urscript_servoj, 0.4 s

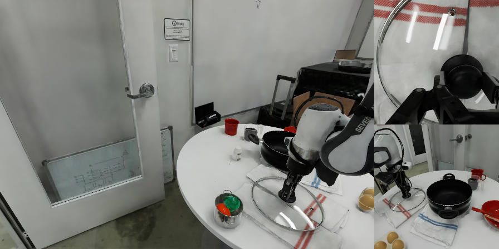R joints 15 52 -1 -122 4 175 5, 502 122 55, 0 0 -100, -10 100 0, 46. Camera 329 711 578, 72 -52 -45, -58 -81 1
servoj([0.2552, 0.9000, -0.0122, -2.1295, 0.0640, 3.0567, 0.0944])
rq_move(116)

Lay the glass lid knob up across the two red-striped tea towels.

servoj([0.2557, 0.8968, -0.0131, -2.1357, 0.0654, 3.0554, 0.0900])
rq_move(0)
